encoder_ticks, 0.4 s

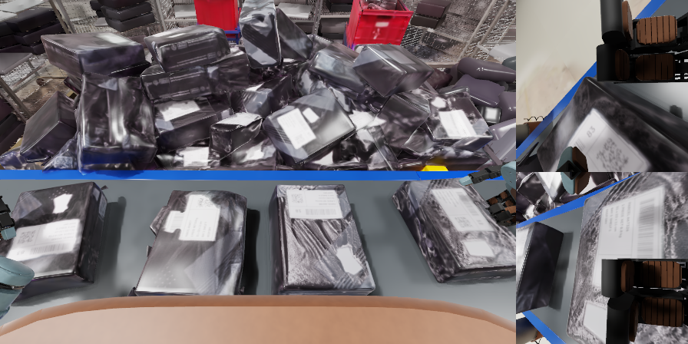R joints 146 -49 37 66 32 -89 -75, 473 -612 145, 19 83 -52, 25 47 85, 145, tips -79 -43 124, -130 -210 83, -105 -223 79, -14 -82 62, 5 -92 53. L joints -114 -75 -151 97 14 -88 -151, 342 668 141, -60 -56 -58, -2 73 -68, 147, tips -81 47 121, -120 214 82, -92 222 83, -12 83 62, 8 92 53. Torso joints 354. Base. Head 0 49. Camera 60 2 723, 66 0 -75, 0 -100 0
3713,1496,2465,2796,2415,1040,1197,145,-79,-43,124,-130,-210,83,-105,-223,79,-14,-82,62,5,-92,53,748,1199,326,3153,2213,1050,330,147,-81,47,121,-120,214,82,-92,222,83,-12,83,62,8,92,53,354,0,0,2048,2048,2601

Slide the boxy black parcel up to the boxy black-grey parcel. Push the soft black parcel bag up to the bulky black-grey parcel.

3708,1483,2462,2840,2410,993,1230,145,-79,-43,124,-131,-212,81,-105,-224,77,-14,-81,62,5,-92,53,750,1183,334,3176,2215,1037,331,146,-81,47,121,-122,216,79,-92,222,82,-12,83,62,8,92,53,354,0,0,2049,2048,2601
